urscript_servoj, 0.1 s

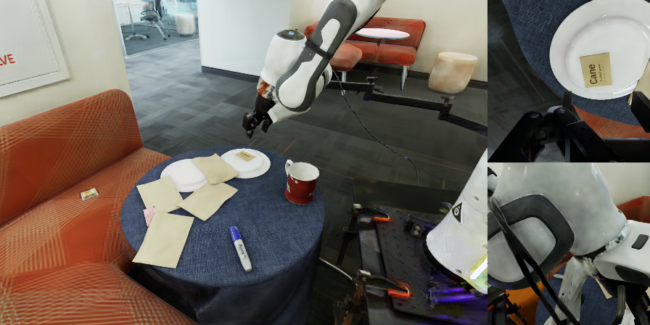R joints -36 26 0 -128 -18 174 21, 514 -351 129, 25 -23 -94, 65 76 -1, 63. Camera 374 494 579, 18 -81 -56, -97 -22 2
servoj([-0.6278, 0.4553, 0.0002, -2.2384, -0.3197, 3.0418, 0.3641])
rq_move(75)

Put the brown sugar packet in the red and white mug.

servoj([-0.7233, 0.6053, 0.0895, -2.1252, -0.3191, 3.0938, 0.2286])
rq_move(77)
